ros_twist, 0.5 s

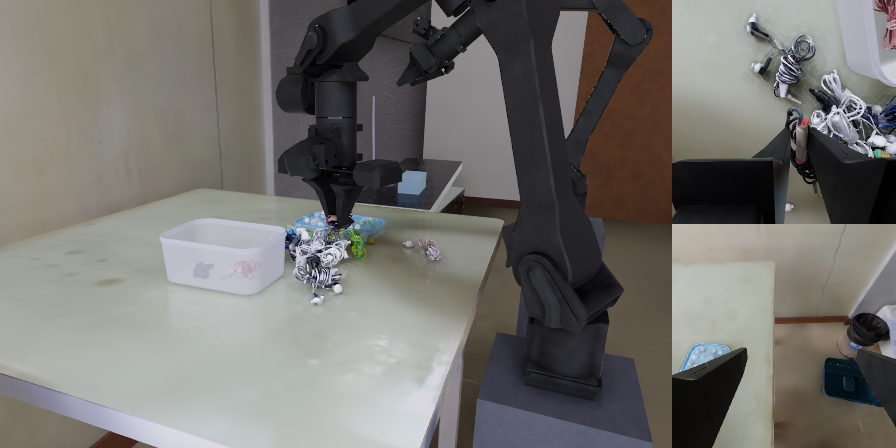R 355 -314 282, 76 -2 -65, -2 -100 0, 86. L 310 168 91, -1 0 -100, 96 -28 -1, 11. Camera 27 793 280, 40 -87 -28, -91 -42 0

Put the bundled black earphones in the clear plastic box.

right_twist: {linear: {x: 0.000, y: 0.000, z: 0.000}, angular: {x: 0.00, y: 0.00, z: 0.00}}
right_gripper: {position: 0.086}
left_twist: {linear: {x: 0.175, y: 0.075, z: 0.028}, angular: {x: -0.02, y: -0.04, z: 0.50}}
left_gripper: {position: 0.005}
